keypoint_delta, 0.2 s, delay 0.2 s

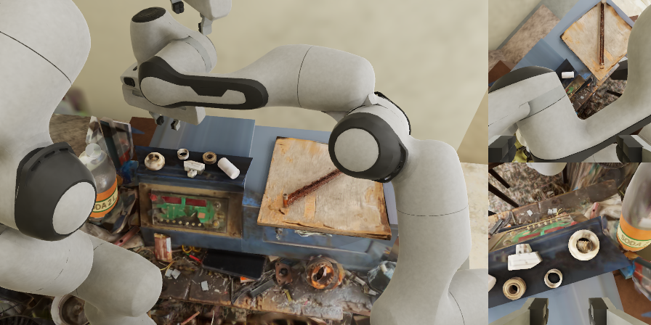R -187 700 812, 0 100 1, -91 0 41, 31. L -93 373 715, 0 100 0, 58 0 -81, 78. Camera 1090, 0 72 69, 100 0 0

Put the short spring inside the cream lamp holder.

R500496501495501498503501493 L500500500502500496497500504
